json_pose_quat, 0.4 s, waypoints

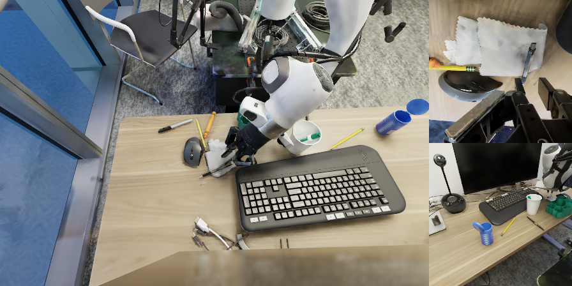R 724 -222 66, 22 -53 -82, 92 39 -1, 25. Camera 958 -261 651, -44 0 -90, -2 100 1
{"arm": {"position": [0.724, -0.222, 0.066], "rotation": [0.248, 0.525, 0.796, -0.170], "gripper": 0.025}}

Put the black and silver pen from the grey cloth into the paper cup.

{"arm": {"position": [0.727, -0.217, 0.023], "rotation": [0.249, 0.527, 0.795, -0.167]}}
